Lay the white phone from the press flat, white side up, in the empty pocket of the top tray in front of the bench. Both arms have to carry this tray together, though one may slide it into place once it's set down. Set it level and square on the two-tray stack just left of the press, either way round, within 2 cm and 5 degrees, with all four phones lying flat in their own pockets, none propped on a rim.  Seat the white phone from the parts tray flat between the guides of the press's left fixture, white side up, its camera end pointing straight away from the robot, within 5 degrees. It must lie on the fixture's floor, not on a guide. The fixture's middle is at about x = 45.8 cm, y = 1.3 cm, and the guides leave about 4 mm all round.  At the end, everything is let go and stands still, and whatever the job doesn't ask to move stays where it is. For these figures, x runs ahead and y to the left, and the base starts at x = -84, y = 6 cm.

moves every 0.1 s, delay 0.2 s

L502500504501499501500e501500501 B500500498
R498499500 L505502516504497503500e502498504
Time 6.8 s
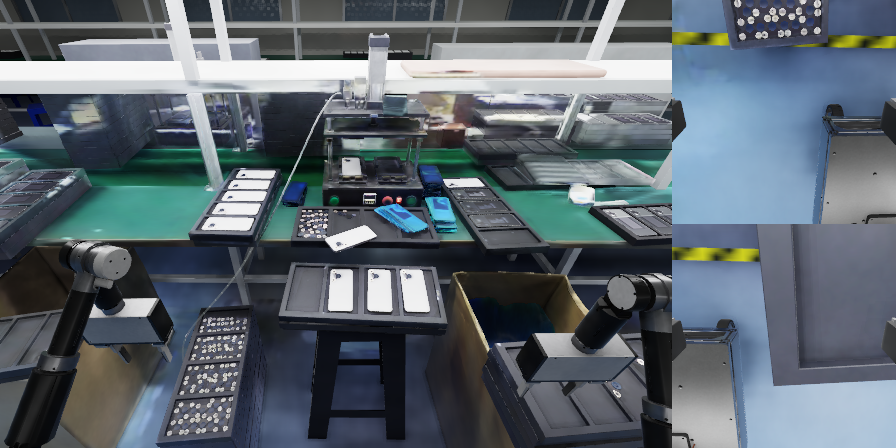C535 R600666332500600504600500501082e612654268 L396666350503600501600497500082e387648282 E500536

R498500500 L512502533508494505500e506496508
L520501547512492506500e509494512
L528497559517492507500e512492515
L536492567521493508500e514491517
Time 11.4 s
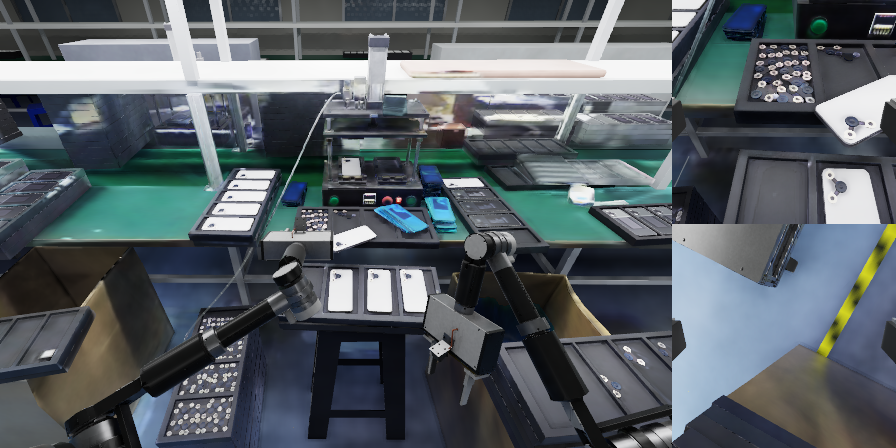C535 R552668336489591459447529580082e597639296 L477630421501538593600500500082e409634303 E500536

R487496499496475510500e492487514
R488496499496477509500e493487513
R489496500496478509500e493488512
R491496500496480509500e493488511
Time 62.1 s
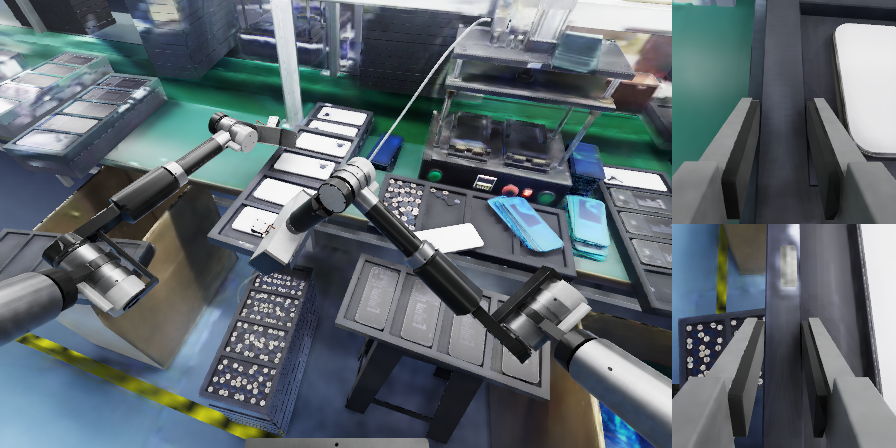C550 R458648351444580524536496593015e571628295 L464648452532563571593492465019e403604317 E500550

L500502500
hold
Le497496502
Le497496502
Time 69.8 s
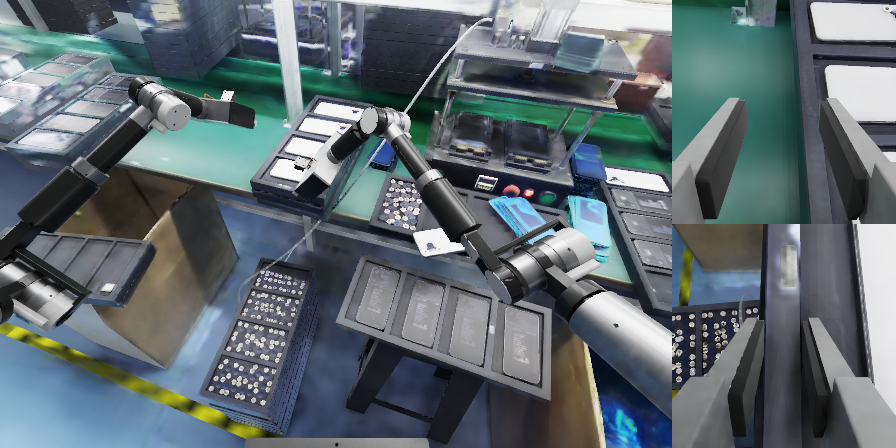C550 R475648398444580522532497595015e565606309 L444620433533563571593491465030e376607310 E500550

R499489498500500500512
R499480497
R503471484
R507467471
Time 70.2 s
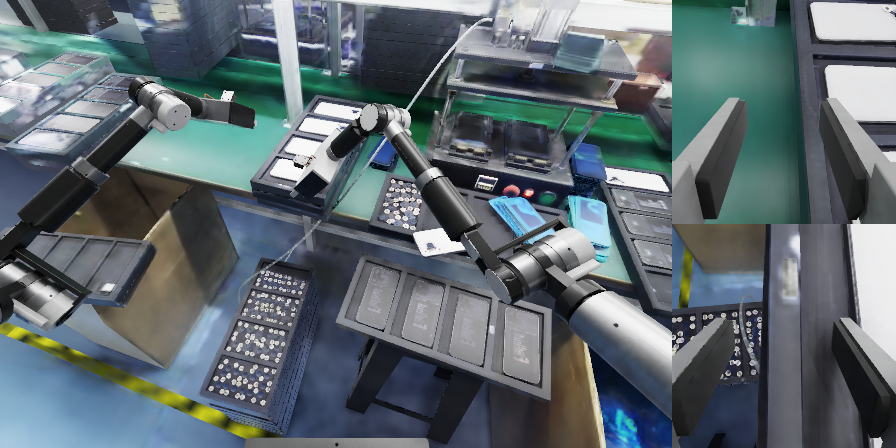C550 R475643397444580523533496594040e566607308 L444620433533563571593491465030e376607310 E500550

R508467467
R508468467
R505482482
R501496496
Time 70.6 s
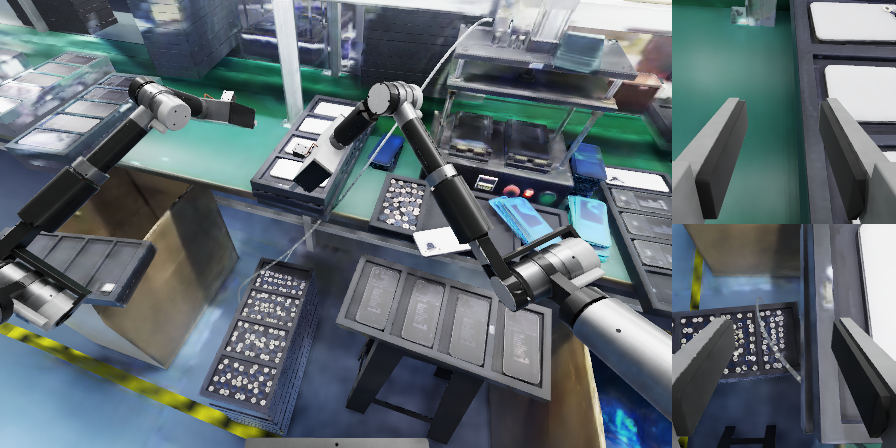C550 R478627384444579523533496594040e568611307 L444620433533563571593491465030e376607310 E500550

Re495500498
hold
hold
hold
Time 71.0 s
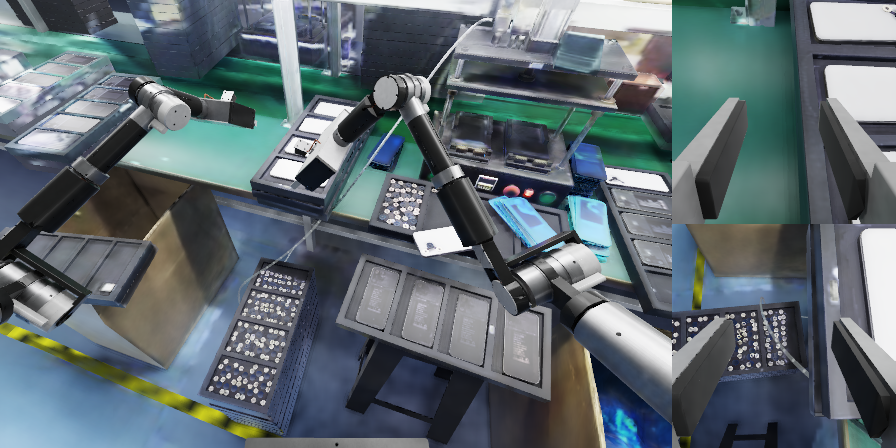C550 R479626384444579524534495594040e569612307 L444620433533563571593491465030e376607310 E500550

hold
hold
R504502501499499500500e500499501
R513507502498498499500e504501501
R525513504496497500500e510504500
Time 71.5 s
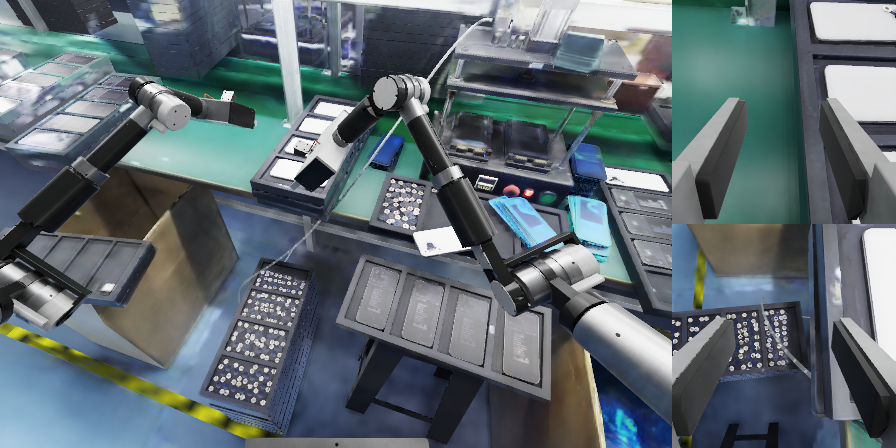C550 R479626384444580523532496595040e569612307 L444620433533563571593491465030e376607310 E500550

R537519505494495501500e515507500
R548525504493493501500e520510499
R556527502493492503500e524512498
R562528499493491505500e527514497
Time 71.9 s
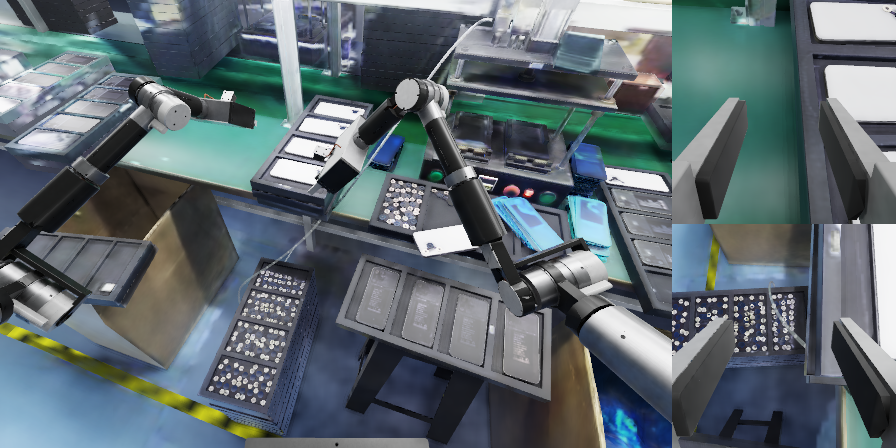C550 R493634385442581512524503597040e575614306 L444620433533563571593491465030e376607310 E500550

R566528495493490508500e530514496
R568526492494490510500e532514495
R570523489495490512500e533513493
R569519486497490514500e534513492
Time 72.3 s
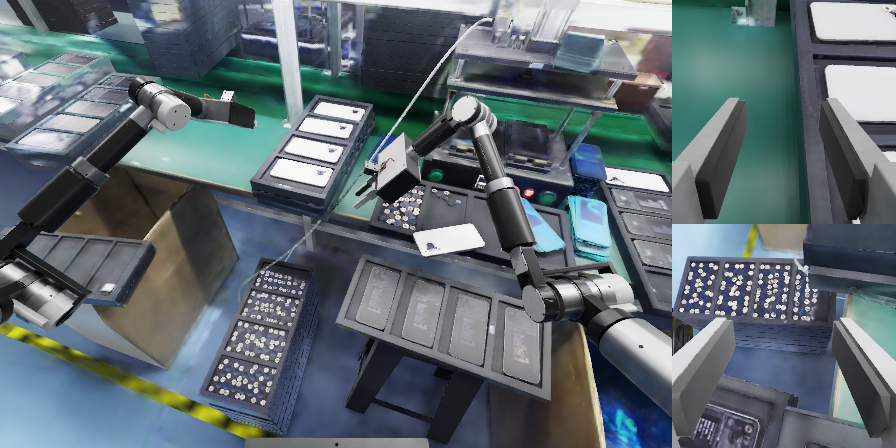C550 R520645383433574494507514599040e586619305 L444620433533563571593491465030e376607310 E500550

R567515484500491515500e534513491
R564511482502493516500e533512489
R560507482503494516500e531510489
R554504483504495515500e528508490
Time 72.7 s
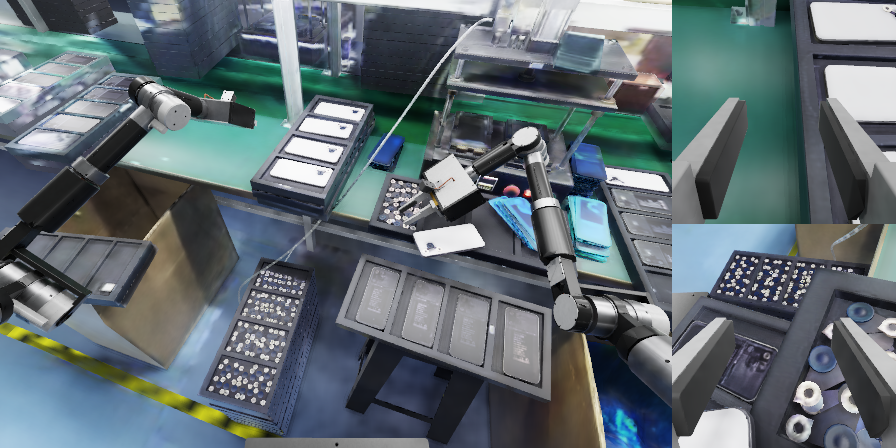C550 R548651375420558483489513598040e600624302 L444620433533563571593491465030e376607310 E500550

R547502485505497513500e524506490
R539501487505498511500e520506491
R528500490504499508500e515504493
R516500494502500504500e508502496
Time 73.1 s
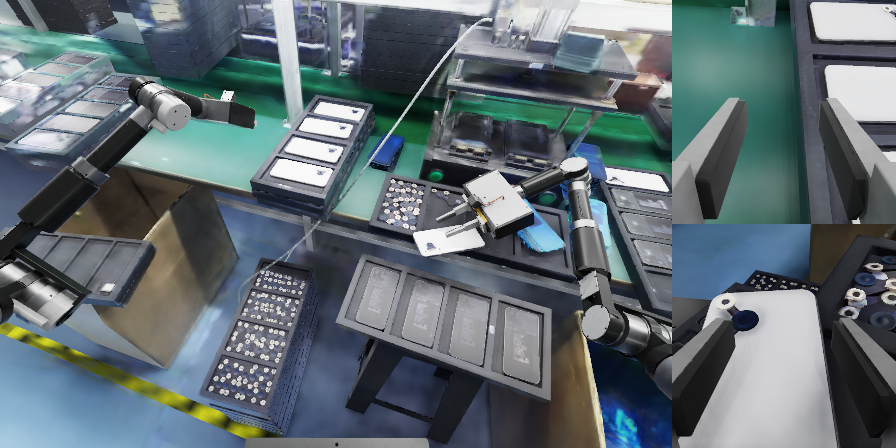C550 R567652369411542481480503598040e610627298 L444620433533563571593491465030e376607310 E500550

R506501497e503501499
hold
hold
hold
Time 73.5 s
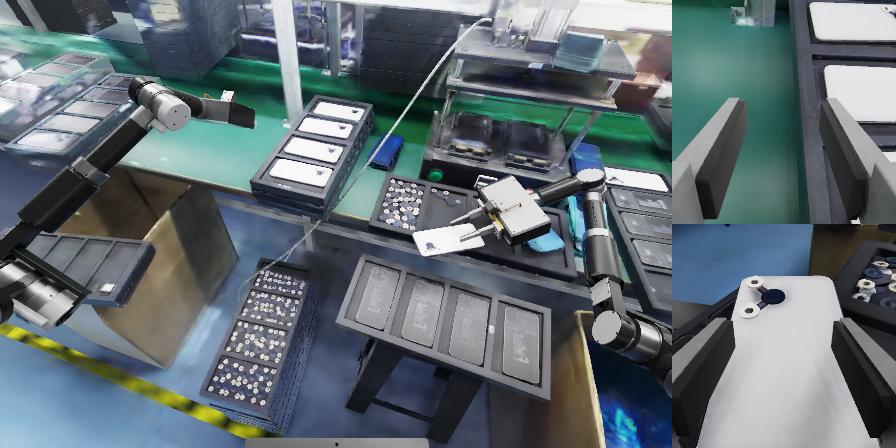C550 R571652367410539482480501598040e613628297 L444620433533563571593491465030e375607310 E500550

hold
R501501501500500500540
R501502501500500500540
R501503501500499500517
R501503500
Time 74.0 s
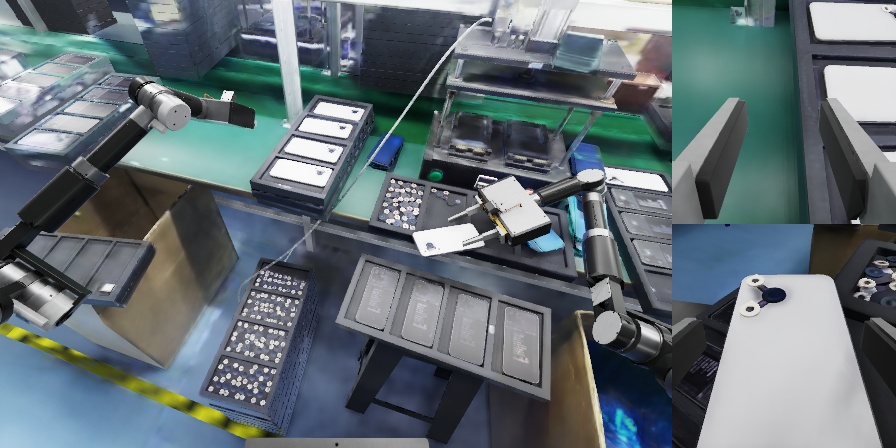C550 R571652367410539481480501598080e613628297 L444620433533563571593491465030e375607310 E500550

R501502501
R500502501
R500502500
R501502500
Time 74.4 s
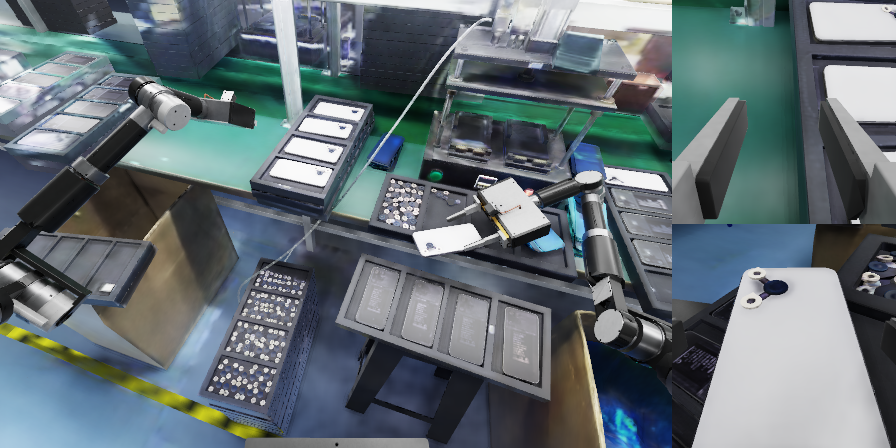C550 R572654367410539481479501598081e613627297 L444620433533563571593491465030e375607310 E500550

R501502501
R501502501
R500502501
R500502500
